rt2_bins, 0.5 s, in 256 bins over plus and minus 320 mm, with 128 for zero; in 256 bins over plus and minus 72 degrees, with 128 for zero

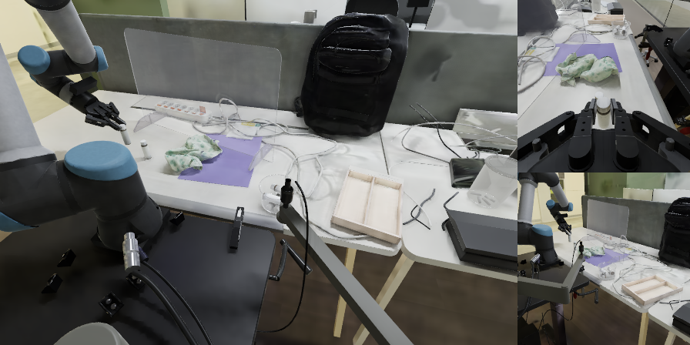R 350 277 143, -1 -83 -56, -100 1 1, 20. Camera -342 -419 596, 76 19 -63, 24 -97 0

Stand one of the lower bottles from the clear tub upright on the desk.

0 128 128 120 128 128 128 255
